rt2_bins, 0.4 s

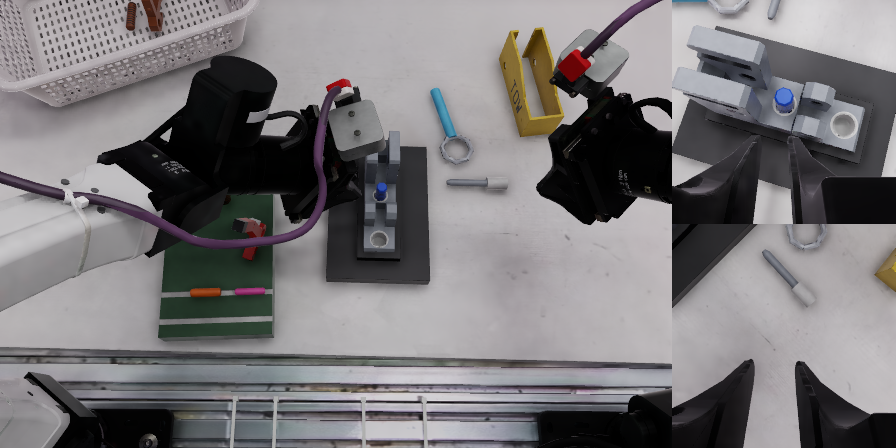R 257 -200 151, 51 49 -71, 70 -71 1, 26. L 272 6 98, 23 -83 -51, -97 -26 -1, 19. Camera -3 17 690, 36 1 -93, 1 -100 -1

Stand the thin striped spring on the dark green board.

0 128 128 128 128 128 128 177 128 128 128 128 129 129 200
